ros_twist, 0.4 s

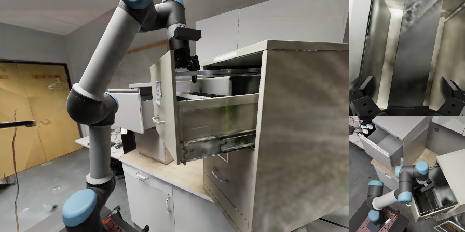R 317 -316 670, -7 -16 -98, -87 50 -2, 85. Camera -163 -590 669, 80 55 -23, 55 -83 -6

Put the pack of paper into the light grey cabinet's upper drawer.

twist: {linear: {x: -0.001, y: 0.000, z: -0.016}, angular: {x: 0.04, y: -0.02, z: -0.12}}
gripper: {position: 0.085}
